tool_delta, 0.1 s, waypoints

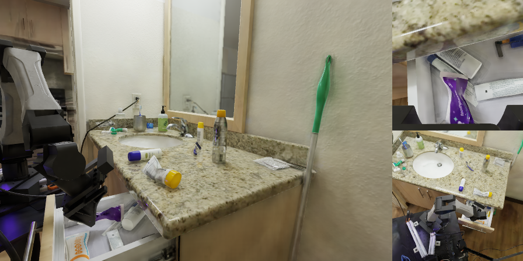R -264 309 463, 47 80 38, 41 19 -89, 37. Camera 226, 1 15 99, 100 -4 0

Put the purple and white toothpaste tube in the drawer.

R493496510502498502515
